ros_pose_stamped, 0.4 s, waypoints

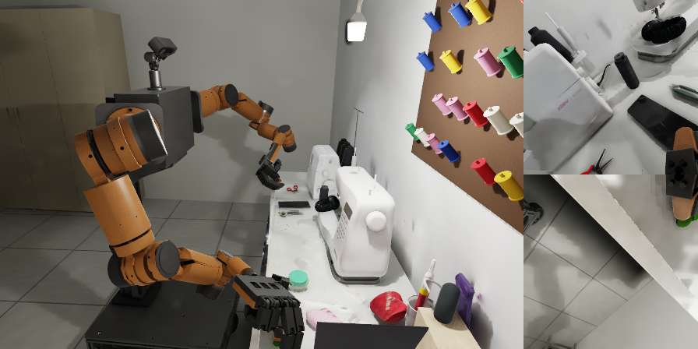R 436 -600 22, 1 -31 -95, -4 95 -31, 71, tips -95 -72 151, -117 -142 154, -94 -162 152, -38 -90 42, -19 -109 34. L 392 262 125, 67 3 -74, 5 -100 0, 44, tips -97 76 147, -100 121 152, -75 138 149, -37 91 42, -19 109 34. Camera 456 -1215 715, -10 93 -34, 99 10 0
right_pose: {position: {x: 0.4356, y: -0.5998, z: 0.0222}, orientation: {x: -0.019, y: 0.987, z: -0.157, w: 0.003}}
right_gripper: {position: 0.0706}
right_thumb: {thumb_x: -0.0945, thumb_y: -0.0718, thumb_z: 0.1508}
right_index: {index_x: -0.1174, index_y: -0.1420, index_z: 0.1541}
right_middle: {middle_x: -0.0939, middle_y: -0.1619, middle_z: 0.1518}
right_ring: {ring_x: -0.0376, ring_y: -0.0904, ring_z: 0.0417}
right_little: {little_x: -0.0189, little_y: -0.1090, little_z: 0.0344}
left_pose: {position: {x: 0.3918, y: 0.2620, z: 0.1250}, orientation: {x: -0.933, y: -0.023, z: -0.358, w: 0.009}}
left_gripper: {position: 0.0438}
left_thumb: {thumb_x: -0.0971, thumb_y: 0.0762, thumb_z: 0.1471}
left_index: {index_x: -0.1000, index_y: 0.1211, index_z: 0.1517}
left_middle: {middle_x: -0.0754, middle_y: 0.1377, middle_z: 0.1488}
left_ring: {ring_x: -0.0372, ring_y: 0.0907, ring_z: 0.0420}
left_little: {little_x: -0.0189, little_y: 0.1093, little_z: 0.0338}

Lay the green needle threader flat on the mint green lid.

right_pose: {position: {x: 0.4359, y: -0.6262, z: 0.0222}, orientation: {x: -0.018, y: 0.987, z: -0.158, w: 0.002}}
right_gripper: {position: 0.0701}
right_thumb: {thumb_x: -0.0945, thumb_y: -0.0717, thumb_z: 0.1508}
right_index: {index_x: -0.1172, index_y: -0.1415, index_z: 0.1534}
right_ring: {ring_x: -0.0378, ring_y: -0.0907, ring_z: 0.0416}
right_little: {little_x: -0.0189, little_y: -0.1091, little_z: 0.0348}
left_pose: {position: {x: 0.3919, y: 0.2619, z: 0.1248}, orientation: {x: -0.933, y: -0.023, z: -0.359, w: 0.009}}
left_gripper: {position: 0.0434}
left_thumb: {thumb_x: -0.0974, thumb_y: 0.0767, thumb_z: 0.1466}
left_index: {index_x: -0.1004, index_y: 0.1217, index_z: 0.1519}
left_middle: {middle_x: -0.0758, middle_y: 0.1383, middle_z: 0.1489}
left_ring: {ring_x: -0.0369, ring_y: 0.0907, ring_z: 0.0427}
left_little: {little_x: -0.0190, little_y: 0.1094, little_z: 0.0337}
